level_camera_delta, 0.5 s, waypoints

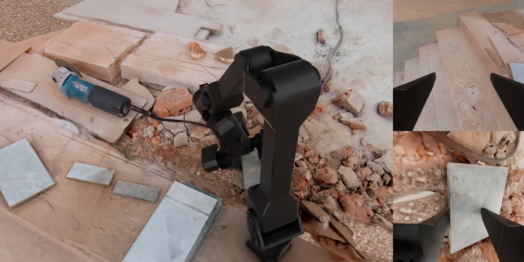R 129 728 506, 45 89 2, 89 -45 1, 46. L -558 414 142, -54 63 56, 73 1 69, 86. Camera 696, 0 77 64, 100 0 0

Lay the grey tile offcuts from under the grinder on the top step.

R499486499499501501454 L500500500500500500500
